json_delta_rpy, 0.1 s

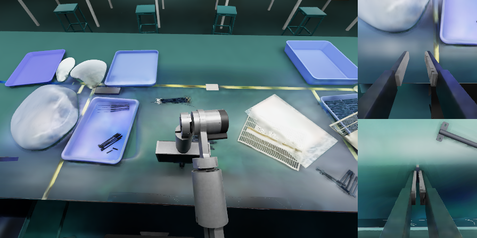R 435 -162 12, -1 0 -100, -1 -100 0, 4. L 404 397 133, 33 0 -94, -1 -100 0, 24. Camera 274 -154 584, 55 1 -83, 3 -100 0

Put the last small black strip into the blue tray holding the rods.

{"right": {"grip": 0.00}, "left": {"grip": 0.27}}
